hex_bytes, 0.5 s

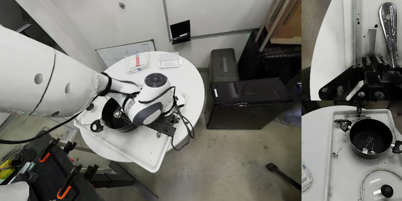R -59 587 251, -2 100 1, -88 -2 47, 11. Camera 604, -22 80 56, 97 26 0

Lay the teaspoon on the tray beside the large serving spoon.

80481A7F87E18067E7B88
